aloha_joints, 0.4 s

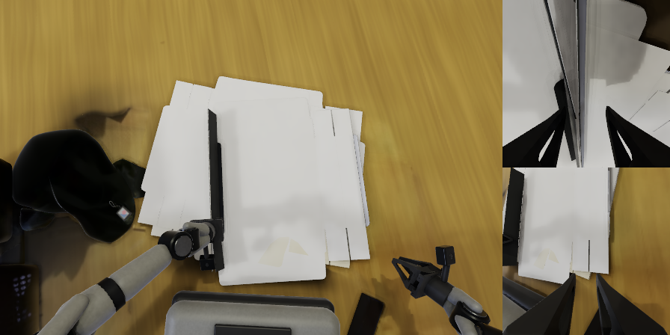R joints 34 49 48 -121 42 70 -49, 328 -401 187, 49 45 -75, 10 -88 -46, 26. L joints -47 36 -82 -78 -64 -22 -41, 399 146 70, 14 1 -99, -12 99 0, 52. Camera 417 14 970, 20 1 -98, 4 -100 0
[-0.822, 0.622, -1.428, -1.356, -1.123, -0.388, -0.710, 0.58, 0.585, 0.848, 0.831, -2.119, 0.728, 1.216, -0.860, 0.29]

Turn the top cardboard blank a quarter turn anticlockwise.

[-0.824, 0.617, -1.429, -1.361, -1.126, -0.376, -0.716, 0.58, 0.585, 0.848, 0.831, -2.119, 0.729, 1.217, -0.860, 0.31]
